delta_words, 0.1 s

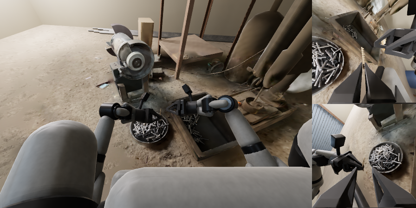R 68 467 413, -83 46 32, 56 68 48, 38. L 11 507 397, 83 49 26, 55 -66 -51, 6. Base. Camera 748, 0 72 69, 100 0 0

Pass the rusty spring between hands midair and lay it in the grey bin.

R right 0 open 1 L right 5 down 1 away 1 ccw 2 tipright 1 close 5 B500500500
